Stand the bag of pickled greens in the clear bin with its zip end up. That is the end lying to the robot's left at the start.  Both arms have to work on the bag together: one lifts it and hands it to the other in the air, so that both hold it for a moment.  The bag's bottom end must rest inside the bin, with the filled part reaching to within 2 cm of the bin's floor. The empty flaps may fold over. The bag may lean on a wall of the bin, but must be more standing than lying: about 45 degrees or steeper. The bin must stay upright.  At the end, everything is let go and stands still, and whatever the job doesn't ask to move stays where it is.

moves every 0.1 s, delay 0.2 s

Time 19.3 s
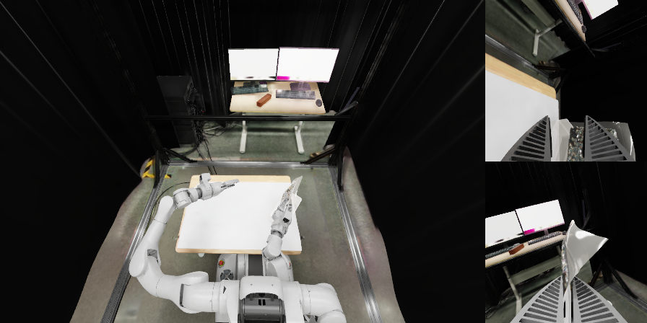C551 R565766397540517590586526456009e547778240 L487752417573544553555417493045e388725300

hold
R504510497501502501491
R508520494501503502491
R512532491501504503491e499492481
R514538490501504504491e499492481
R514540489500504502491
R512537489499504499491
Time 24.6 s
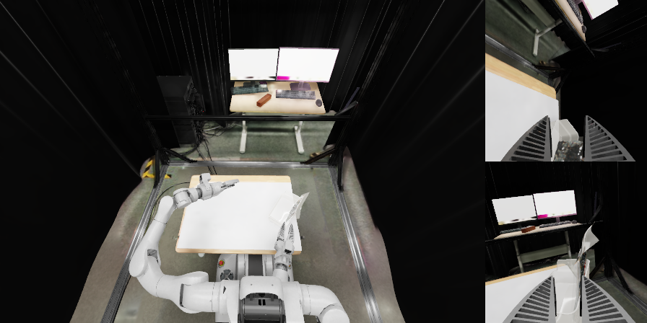C551 R562789368529517594594513468034e563759206 L487752417573544553555417493045e388725300

hold
hold
hold
hold
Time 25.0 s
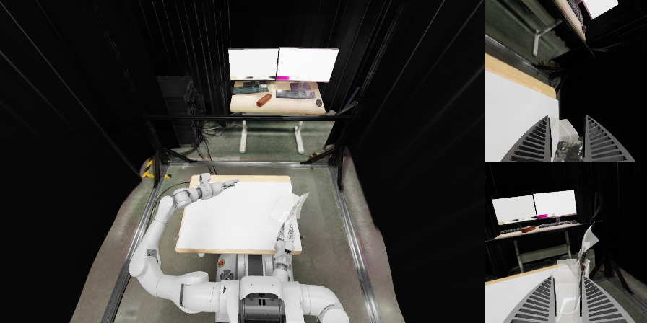C551 R562789368529517594594513468034e563759206 L487752417573544553555417493045e388725300

hold
hold
hold
hold
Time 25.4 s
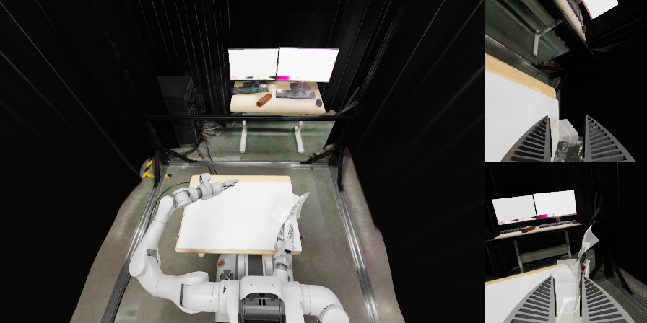C551 R562789368529517594594513468034e563759206 L487752417573544553555417493045e388725300

done
